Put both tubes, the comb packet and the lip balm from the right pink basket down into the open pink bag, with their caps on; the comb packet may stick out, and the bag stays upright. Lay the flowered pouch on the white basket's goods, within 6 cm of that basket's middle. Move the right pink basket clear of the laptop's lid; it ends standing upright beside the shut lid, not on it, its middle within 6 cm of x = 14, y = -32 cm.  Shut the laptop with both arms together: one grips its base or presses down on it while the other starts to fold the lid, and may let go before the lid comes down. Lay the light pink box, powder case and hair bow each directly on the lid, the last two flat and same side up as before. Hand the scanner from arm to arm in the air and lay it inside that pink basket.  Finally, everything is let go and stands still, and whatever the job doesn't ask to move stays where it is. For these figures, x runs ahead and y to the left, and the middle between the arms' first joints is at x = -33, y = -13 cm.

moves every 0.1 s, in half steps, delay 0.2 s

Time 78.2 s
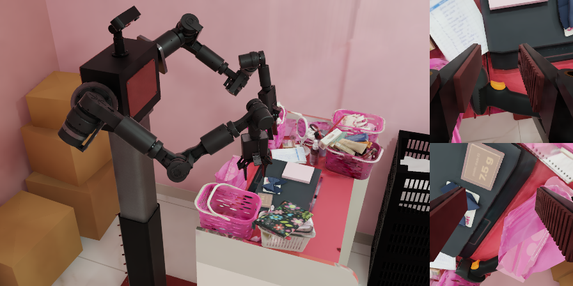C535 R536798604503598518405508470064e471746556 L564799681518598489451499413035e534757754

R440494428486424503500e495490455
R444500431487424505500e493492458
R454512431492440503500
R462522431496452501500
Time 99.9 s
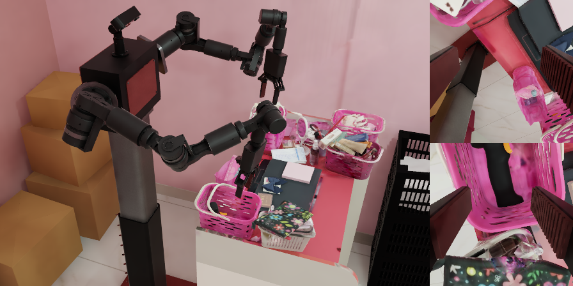C535 R526784572488599507555501583057e472721531 L557763695489599492558500418074e547729754

R499490496
hold
hold
hold
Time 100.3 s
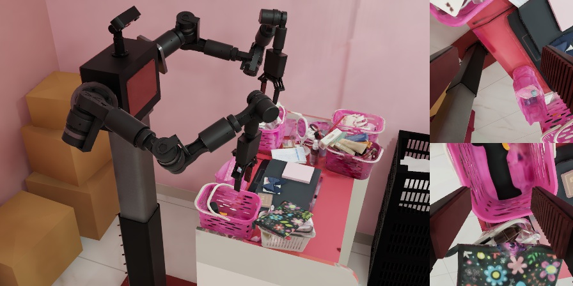C535 R525780572491599506557500582057e470720527 L557763695489599492558500418074e547729754

hold
hold
hold
hold
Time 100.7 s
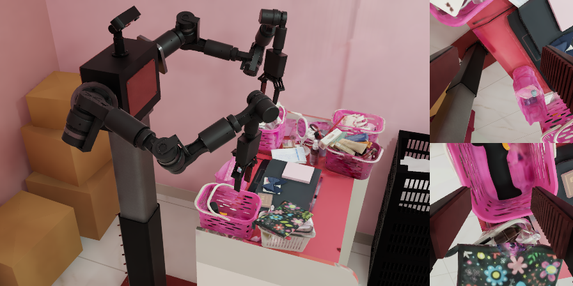C535 R525780572492599506557500582057e470720527 L557763695489599492558500418074e547729754

hold
hold
hold
hold
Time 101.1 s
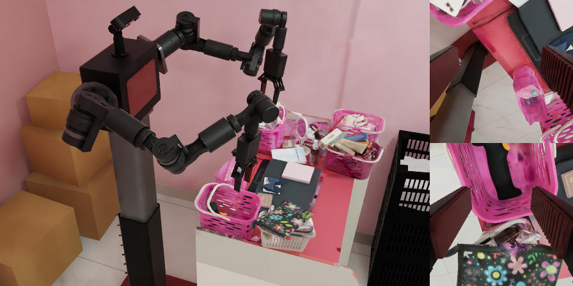C535 R525780572492599506557500582057e470720527 L557763695489599492558500418074e547729754

hold
hold
hold
hold
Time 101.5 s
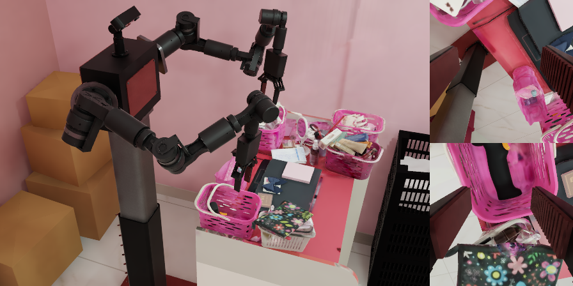C535 R525780572492599506557500582057e470720527 L557763695489599492558500418074e547729754

done
